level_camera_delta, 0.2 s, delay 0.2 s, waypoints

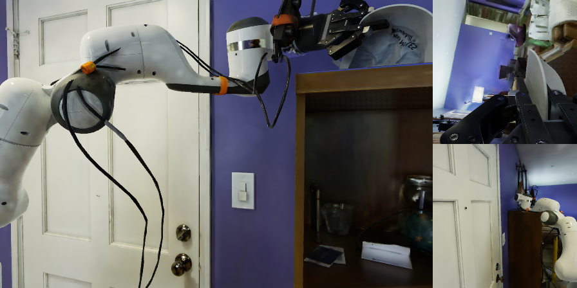R 307 -218 490, 61 12 -78, -26 96 -5, 17. Camera -109, 0 3 100, 100 0 0

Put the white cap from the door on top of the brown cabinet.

R486495513505497505541
